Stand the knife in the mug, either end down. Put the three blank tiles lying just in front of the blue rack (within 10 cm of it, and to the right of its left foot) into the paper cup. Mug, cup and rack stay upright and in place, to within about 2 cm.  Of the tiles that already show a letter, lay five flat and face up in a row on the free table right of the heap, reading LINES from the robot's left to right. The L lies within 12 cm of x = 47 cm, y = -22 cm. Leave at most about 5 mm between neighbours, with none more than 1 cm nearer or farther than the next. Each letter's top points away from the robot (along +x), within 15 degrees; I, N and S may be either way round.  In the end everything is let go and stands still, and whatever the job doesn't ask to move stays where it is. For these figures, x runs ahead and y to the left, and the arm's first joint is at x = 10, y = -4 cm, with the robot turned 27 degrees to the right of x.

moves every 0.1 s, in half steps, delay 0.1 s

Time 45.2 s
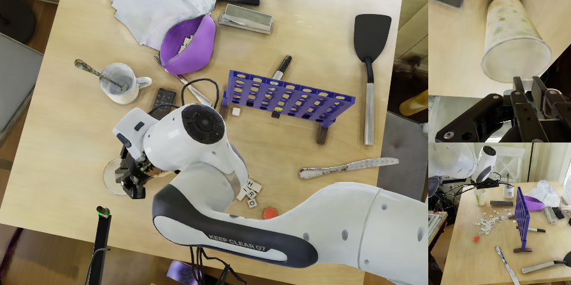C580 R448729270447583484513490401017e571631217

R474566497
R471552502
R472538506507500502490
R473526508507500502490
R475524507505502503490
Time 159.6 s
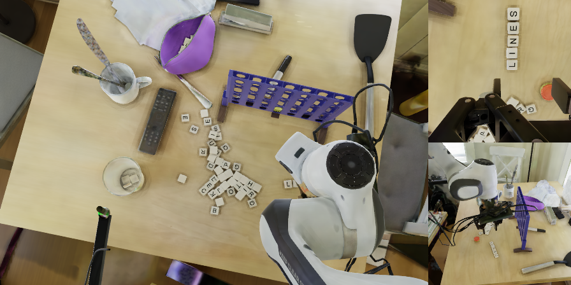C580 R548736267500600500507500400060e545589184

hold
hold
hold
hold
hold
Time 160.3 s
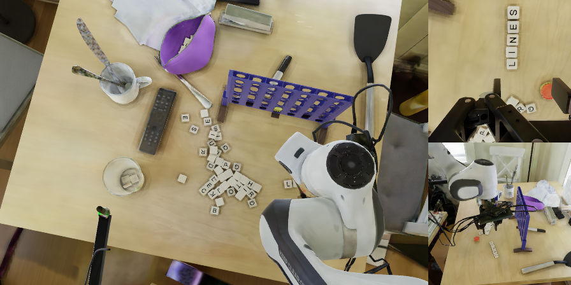C580 R547736267500600500507500400060e545589184

done
